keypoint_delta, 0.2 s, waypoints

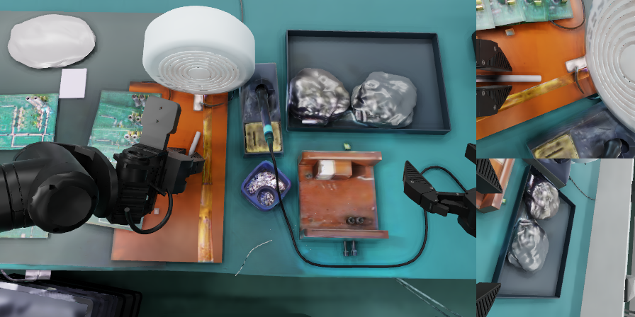R 333 633 199, -23 60 77, 96 1 27, 108. L -94 730 218, 14 91 40, 95 -1 -32, 19. Camera 753, 1 96 28, 100 -1 0

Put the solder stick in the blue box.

L500500500504500499496500501
